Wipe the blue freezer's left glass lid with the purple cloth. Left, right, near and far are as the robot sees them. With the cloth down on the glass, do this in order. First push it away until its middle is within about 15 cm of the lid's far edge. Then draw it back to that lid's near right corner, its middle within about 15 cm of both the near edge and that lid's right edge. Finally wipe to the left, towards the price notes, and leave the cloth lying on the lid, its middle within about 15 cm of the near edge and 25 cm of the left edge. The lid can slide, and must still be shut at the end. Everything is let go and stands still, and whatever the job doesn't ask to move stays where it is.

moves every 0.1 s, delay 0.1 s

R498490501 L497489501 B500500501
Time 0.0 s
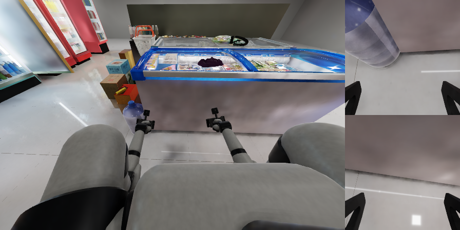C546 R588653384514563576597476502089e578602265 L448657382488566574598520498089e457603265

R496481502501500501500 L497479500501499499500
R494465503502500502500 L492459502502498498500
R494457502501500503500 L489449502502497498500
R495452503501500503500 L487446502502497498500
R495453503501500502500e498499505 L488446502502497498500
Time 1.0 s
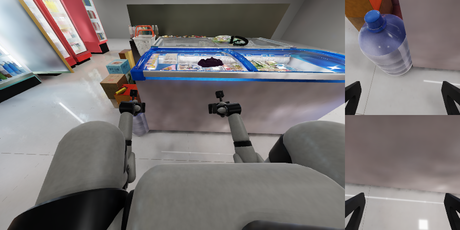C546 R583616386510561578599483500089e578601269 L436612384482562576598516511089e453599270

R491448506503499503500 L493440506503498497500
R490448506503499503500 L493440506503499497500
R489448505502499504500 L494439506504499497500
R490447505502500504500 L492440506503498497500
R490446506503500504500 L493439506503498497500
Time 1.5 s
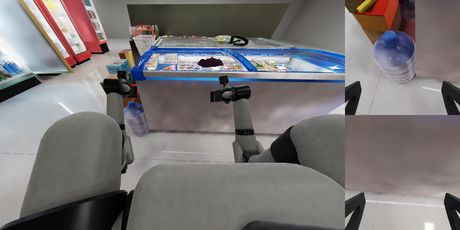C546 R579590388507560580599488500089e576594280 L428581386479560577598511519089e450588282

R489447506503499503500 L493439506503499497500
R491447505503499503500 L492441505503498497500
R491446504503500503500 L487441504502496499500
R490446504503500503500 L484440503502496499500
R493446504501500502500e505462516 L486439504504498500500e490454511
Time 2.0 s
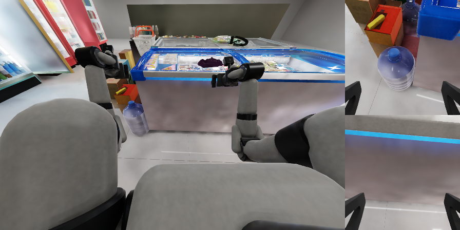C546 R574570390503556583600494501089e574587290 L424557388479557579597504523089e446575292

R497463502e501469508 L492458501501498500500e496466506
R497461502501501501500e498471507 L492458501500497499500
R494458502501500502500 L490451503500497498500
R491449505504499503500 L486438504504497499500
R496462502501501502500 L493452501502498499500
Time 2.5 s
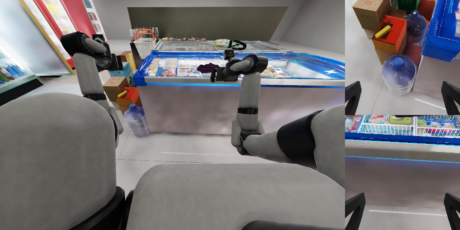C546 R571561391500554584600498501089e573583293 L418545390476554581596501527089e444568295

R497472501 L495468500500498499500
R497474501499501501500 L495476501
R499483500 L496483500
R500492500 L498491500
L500497500
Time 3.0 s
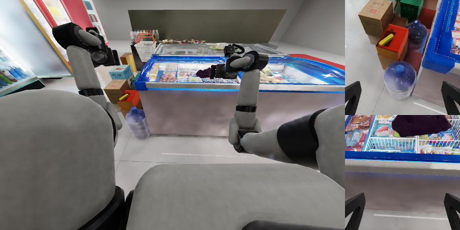C546 R569560392499553585600501501089e571582295 L417544390476554581596500529089e444565297

hold
hold
hold
hold
hold
hold
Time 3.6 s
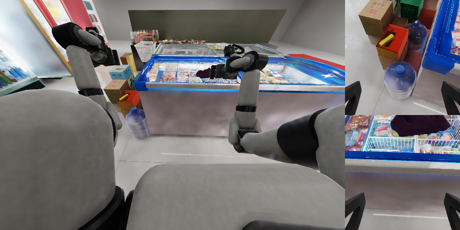C546 R569560392500553585600500500089e571582295 L416544390475554581596500529089e444565297

hold
B505500500
B510500499
B515501499
B518501498
B519502498
B519502499
B519502498
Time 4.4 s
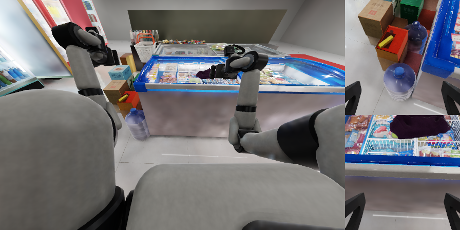C546 R570560392500553585600500500089e571582295 L416544390475554581596500529089e444565297

B519502498
B519502498
B519503498
B519503498
B519503498
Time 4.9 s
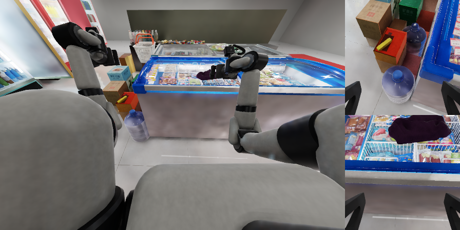C546 R570561392500553585600500500089e571582295 L416544390475554581596500529089e444565297

B519502498
B519502498
B519502498
B519503498
B519503498
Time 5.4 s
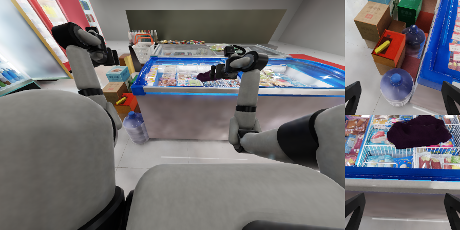C546 R570561392500553585600500500089e571582295 L416544390475554581596500529089e444565297

B519503498
B519502498
B519502498
B519502498
B519503498
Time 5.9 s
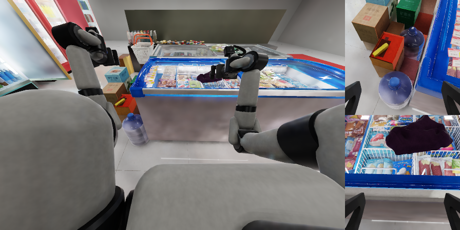C546 R570561392500553585600500500089e571582295 L416544390475554581596500529089e444565297

B519503498
B519503498
B519502498
B519502498
B519502498
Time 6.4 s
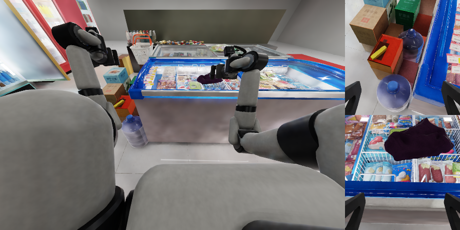C546 R570561392500553585600500500089e571582295 L416544390475554581596500529089e444565297

B519503498
B519503498
B519503498
B520502498
B520502498
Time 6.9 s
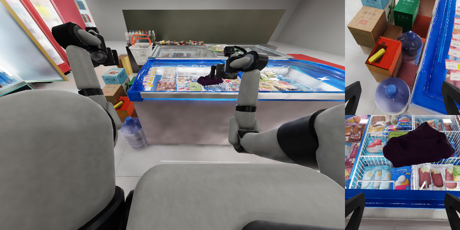C546 R570561392500553585600500500089e571582295 L416544390475554581596500529089e444565297

B519502498
B519502498
B519503498
B519503498
B519503498
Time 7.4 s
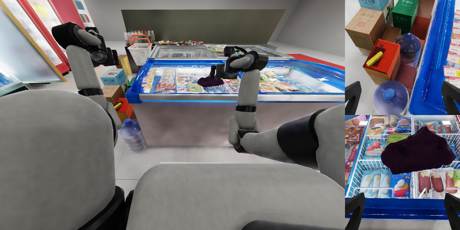C546 R570561392500553585600500500089e571582295 L416544390475554581596500529089e444565297

B519503498
B519502498
B519502498
B519502498
B519502498
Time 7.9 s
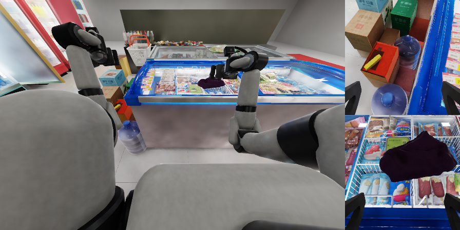C546 R570561392500553585600500500089e571582295 L416544390475554581596500529089e444565297

B519503498
B519503498
B519503498
B519503498
B519502498
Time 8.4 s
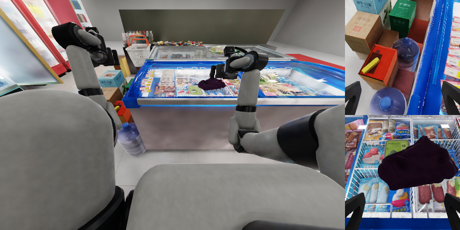C546 R570561392500553585600500500089e571582295 L416544390475554581596500529089e444565297

B519502498
B519502498
B519502498
B514502499
B509502500
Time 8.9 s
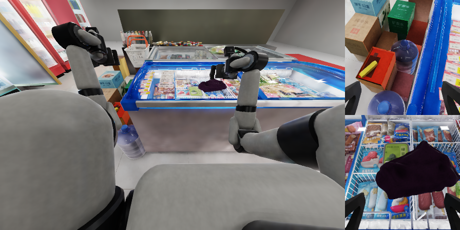C546 R570561392500553585600500500089e571582294 L416544390475554581596500529089e444565296

B505502500
hold
hold
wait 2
R499504506500502500490
R498509512500504501490
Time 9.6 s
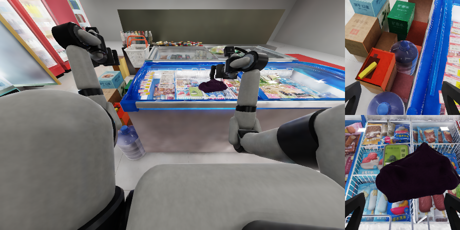C546 R570561392501554584600500498085e570582295 L416544390475554581596500529089e444565297

R495517520499507501473
R493523523499509502479
R492519518499506502489
R493518516500505502480
R496518516500506501479
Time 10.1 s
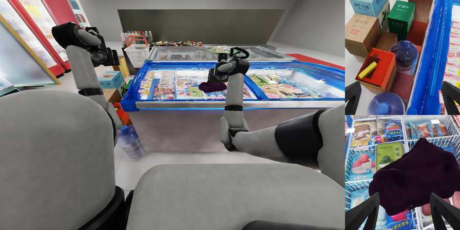C546 R569570401510555583599502487052e562582296 L416544390475554581596500529089e444565297

R494520514499505501488
R493516511500503501500
R496509508500503501500e480499501
R496509506500502501490e479498501
R492507507500500503490
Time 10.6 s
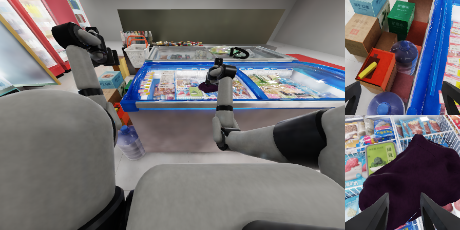C546 R569577407518555581598500478033e555582297 L416544390475554581596500529089e444565297

R496508506500501502494
R500507504
R499504504501501501500e485497500
R500507504500502501500e482497500
R495508505
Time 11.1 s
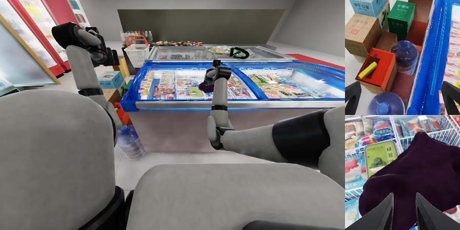C546 R568580409520556581597501476025e550582297 L416544390475554581596500529089e444565297

R495504504
hold
hold
hold
hold
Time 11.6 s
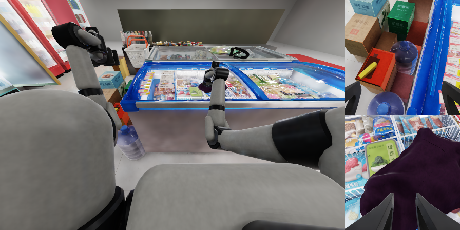C546 R567582410519556580597502475025e548581298 L416544390475554581596500529089e444565297

hold
hold
R500502500
R500505500
R500508500
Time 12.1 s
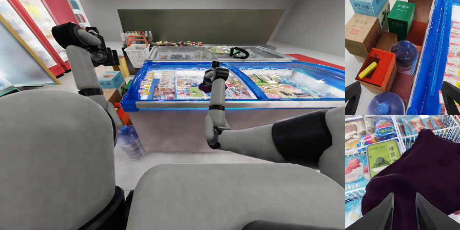C546 R567582410519556581597503476025e547581297 L416544390475554581596500529089e444565297

R499509500e488499498
R499508500e485498498
R497507500
R498507501
R500507500
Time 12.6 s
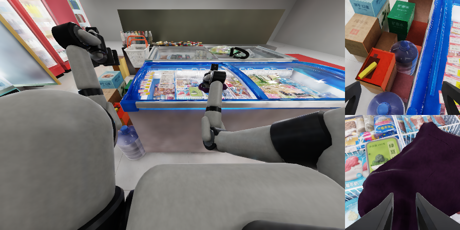C546 R567586410518556581597503476025e543582296 L416544390475554581596500529089e444565297

R500509499
R500508499
R500508499e493500498
R499509499e492500498
R499510499
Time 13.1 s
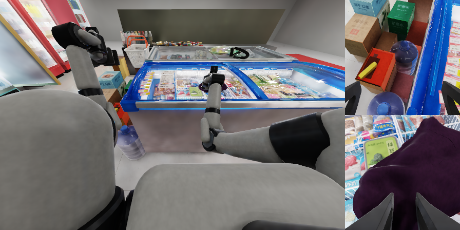C546 R567589411519555581597502476025e542583296 L416544390475554581596500529089e444565297

R500512499
R500514498
R500500500500500500500
R500500500
hold
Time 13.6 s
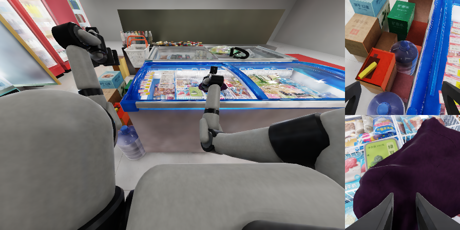C546 R567589411519554582597503476025e542583295 L416544390475554581596500529089e444565297

hold
R500504499
R500506499
R499507503500499500500
R497508506500497499500
R493507514501493499500
R491506521502490499500
R489506525502489499500
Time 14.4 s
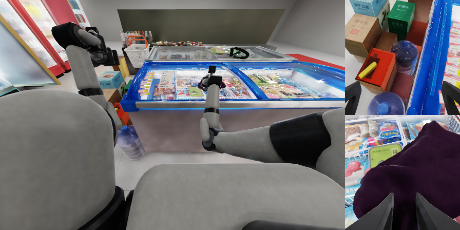C546 R565588416515550585598501482025e543581296 L416544390475554581596500529089e444565297

R489505527502489498500
R493506516500493499500
R495507513500493500500
R494507515501493500500
R494506516500493500500
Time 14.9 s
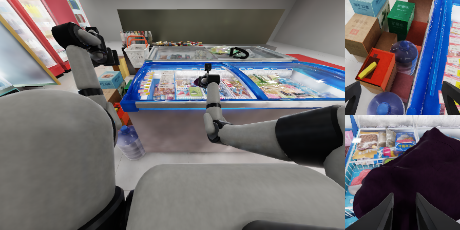C546 R560587427503544590600499497025e548576301 L416544390475554581596500529089e444565297

R496507508499496500500
R498507506499496501500
R497507507500496501500
R498507507499496501500
R498507506499497500500
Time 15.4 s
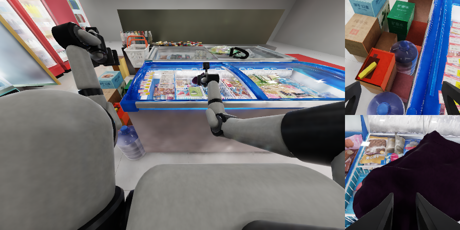C546 R558587433496542591600499505025e550570305 L416544390475554581596500529089e444565297

R499507505499497500500
R498507504499497500500
R498507504499497501500
R499508503
R501508501
